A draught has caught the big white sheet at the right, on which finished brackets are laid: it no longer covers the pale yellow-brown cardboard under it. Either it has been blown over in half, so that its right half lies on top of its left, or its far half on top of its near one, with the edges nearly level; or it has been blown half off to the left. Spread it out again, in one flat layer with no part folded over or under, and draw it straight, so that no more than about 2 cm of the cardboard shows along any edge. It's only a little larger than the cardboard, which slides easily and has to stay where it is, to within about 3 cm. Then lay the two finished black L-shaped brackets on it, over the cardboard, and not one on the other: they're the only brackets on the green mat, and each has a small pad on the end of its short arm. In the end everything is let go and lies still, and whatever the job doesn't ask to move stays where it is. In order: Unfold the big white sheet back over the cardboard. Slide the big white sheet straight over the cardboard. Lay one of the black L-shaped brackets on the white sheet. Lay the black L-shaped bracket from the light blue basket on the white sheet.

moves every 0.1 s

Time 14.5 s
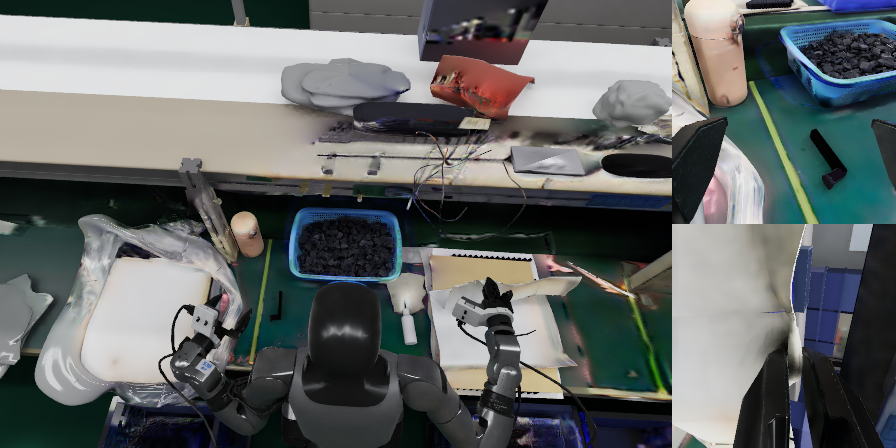C559 R590713345507529595502404529008e574716260 L442727332543526587590493457082e454737270

R503512538496501500493
R504515538495501500493
R504516537495501499493
R504518537495500499493
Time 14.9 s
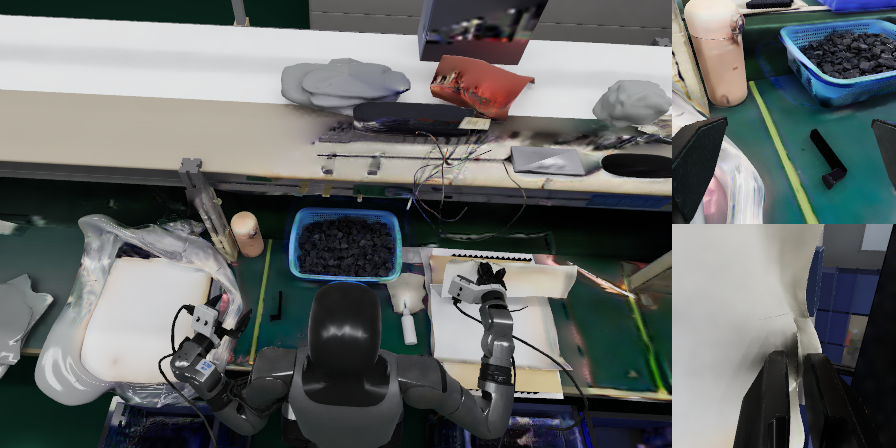C559 R591718358507534594504406534008e579716272 L442727332543526587590493457082e454737270

R503520536495500499493
R503520535495500498493
R502523533494499498493
R502525532494499498493
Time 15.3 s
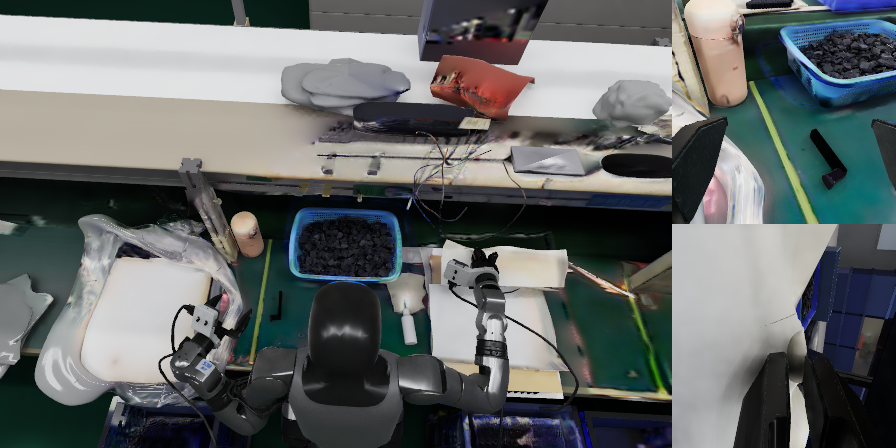C559 R592726370508540591505408539007e580717283 L442727332543526587590493457082e454737270

R502527531493499498493
R501529529492499498495
R501529528492499498500
R501528526492499498500
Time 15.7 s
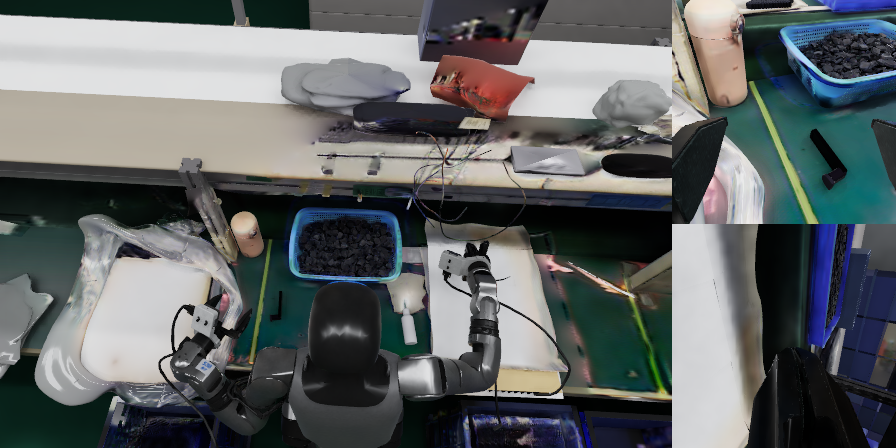C559 R592738380507549587505413548000e579718294 L442727332543526587590493457082e454737270

R500500500500500500500
R500500500500500500500
R497489505503499500500
R498489513503499499500
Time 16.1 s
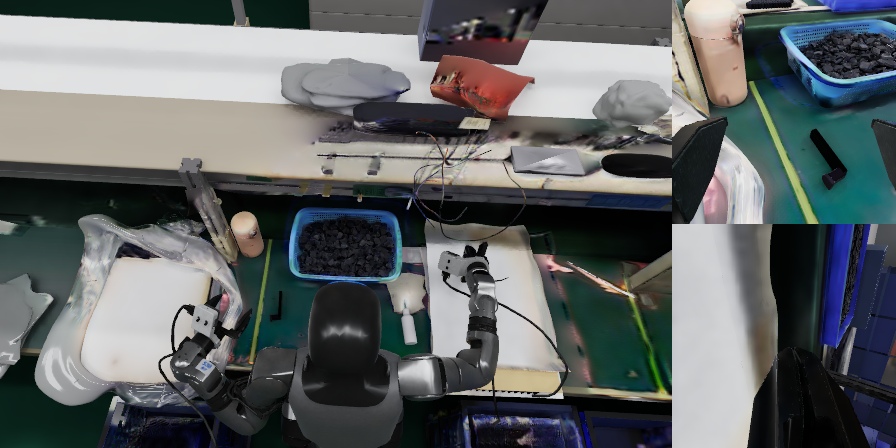C559 R593741379508552585507415551000e578718295 L442727332543526587590493457082e454737270

R497492506502498498500
R497490507503498498500
R497490507503498498500
R498490507503499498500
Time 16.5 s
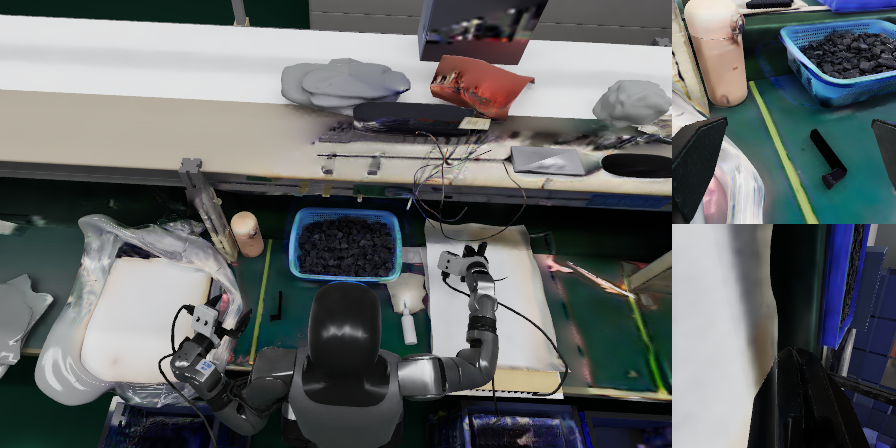C559 R592741380507551586507414551000e578718296 L442727332543526587590493457082e454737270

R498491505
R499493503
R499495502
R501497501
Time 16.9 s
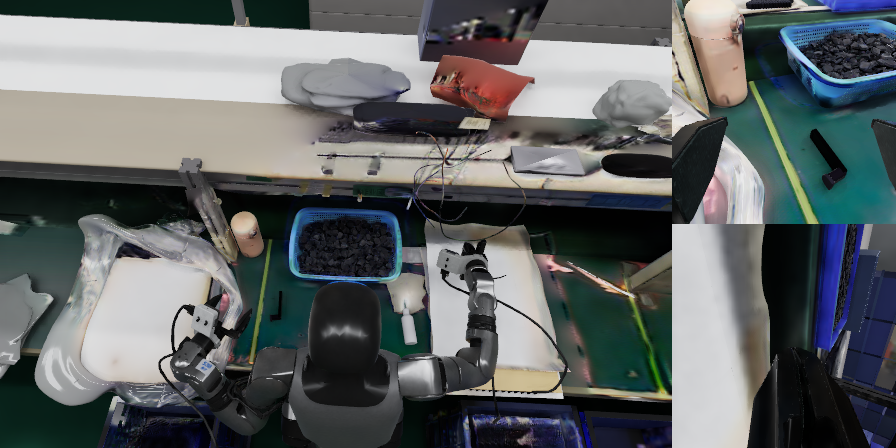C559 R592740381507550586506413550000e578718296 L442727332543526587590493457082e454737270

hold
hold
hold
hold
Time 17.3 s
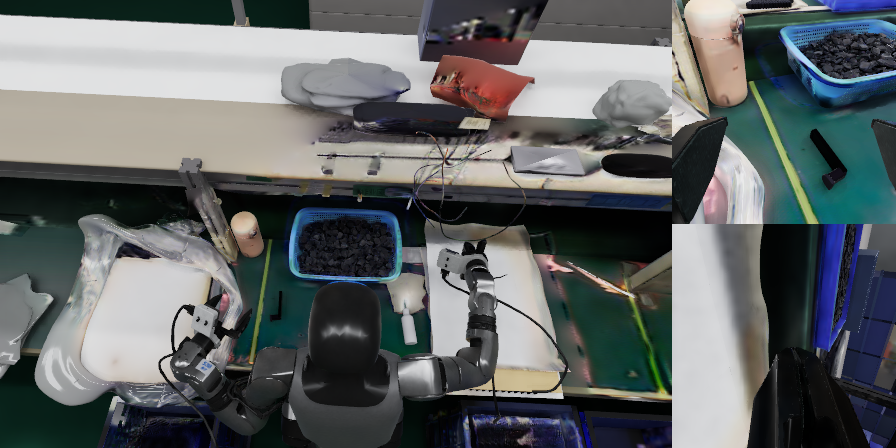C559 R592739381507550587505413549000e578718296 L442727332543526587590493457082e454737270

hold
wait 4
R502502485495499500514
R504505470490499500513
R503504462488498501509
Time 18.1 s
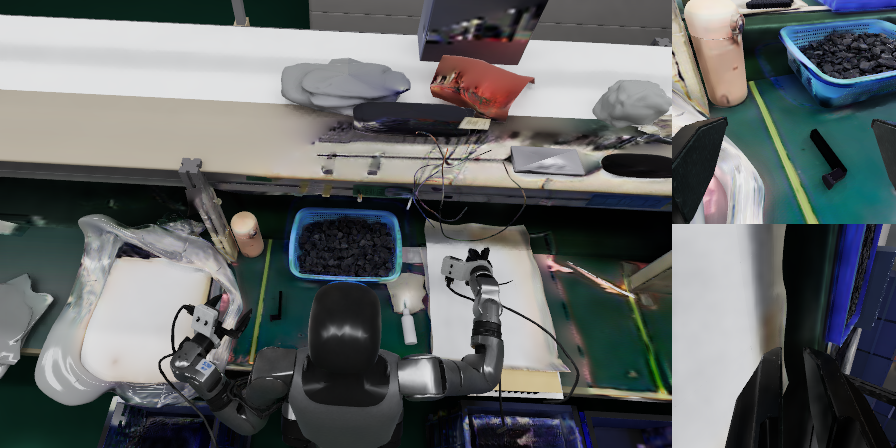C559 R594741375509556583504417555012e580717292 L442727332543526587590493457082e454737270

R499499477493498502500
R500499477493499501512
R502503469491499501512
R504505461489499501506
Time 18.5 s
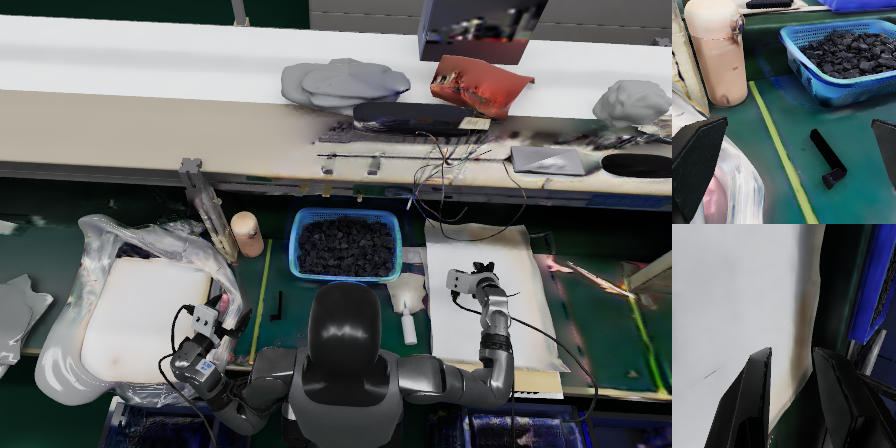C559 R596743362508567574503426567024e582714284 L442727332543526587590493457082e454737270

R501500476494499501500
R501500477494499501511
R503503469491499501511
R505505462488499502505
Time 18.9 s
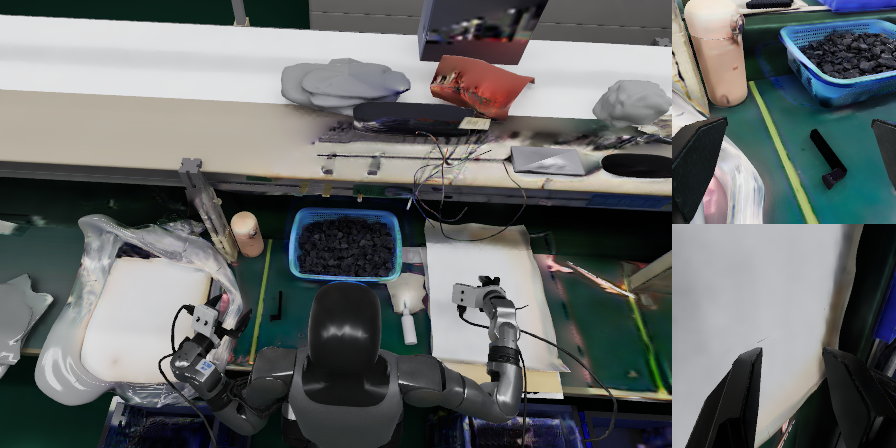C559 R598744351508575566502434575034e583710277 L442727332543526587590493457082e454737270

R504504462486499503500
R505505461484500503500
R503504472488500503500
R503505472488500503500
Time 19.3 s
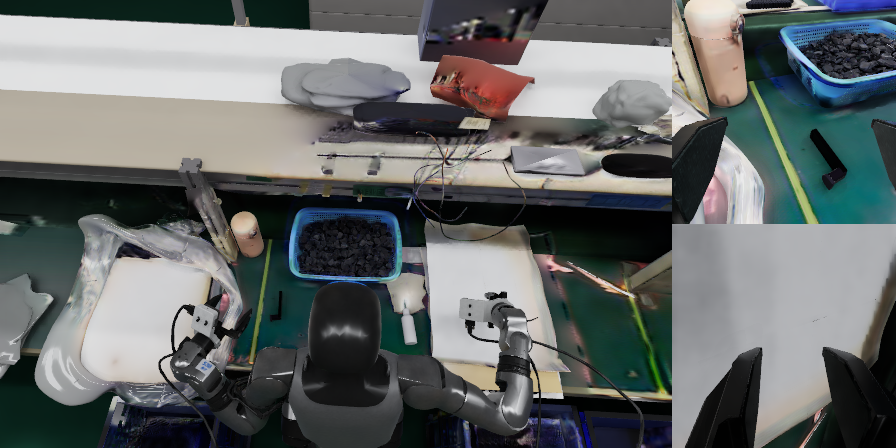C559 R600746339506585552502448585034e584706271 L442727332543526587590493457082e454737270

R505508466485501503500
R506508468487502503500
R506507468487501503500
R506509463485501503500
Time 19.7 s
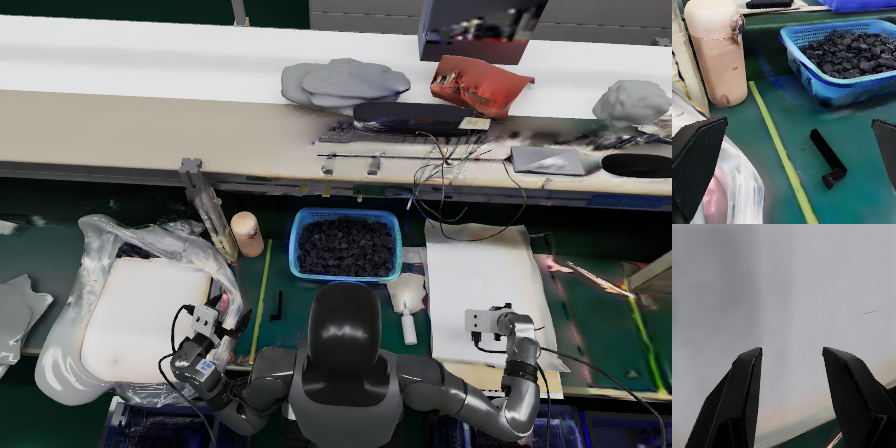C559 R602748330505592539503461592034e584703269 L442727332543526587590493457082e454737270

R506508467486501503500
R505507467486502503500
R505508466486502503500
R505508466486502503500
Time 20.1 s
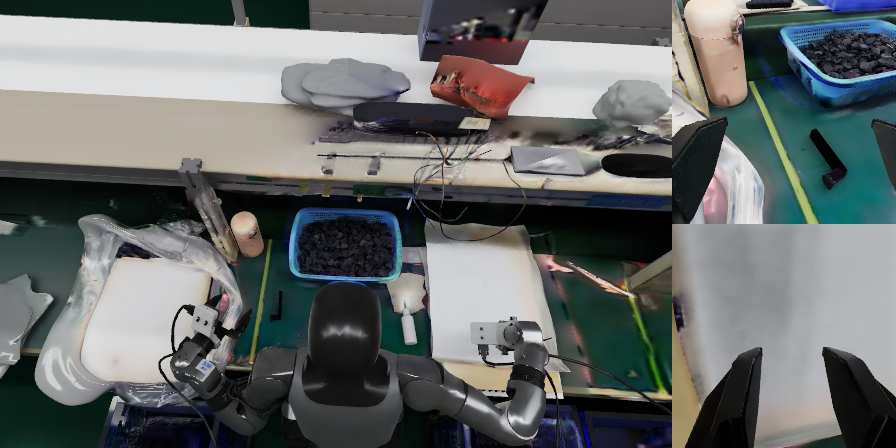C559 R604750319504598522503478598034e584700267 L442727332543526587590493457082e454737270

R504505478492502502500
R503504481493502502500
R503505481493502502500
R503506479492502502500
